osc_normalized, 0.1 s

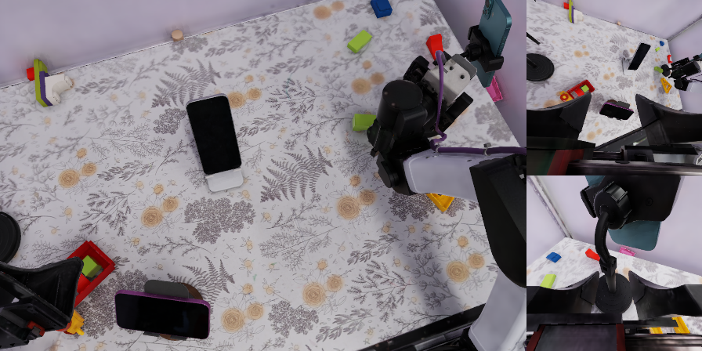R 442 -444 97, 42 -91 -8, -91 -41 -2, 62. L 290 226 265, 82 -36 -45, -16 -89 43, 89. Camera 150 -6 772, 32 -10 -94, -31 -95 0

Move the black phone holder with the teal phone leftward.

[-0.003, 0.001, -0.001, 0.000, 0.000, 0.000, -0.39, 0.000, 0.000, 0.000, 0.000, 0.000, 0.000, -0.99]
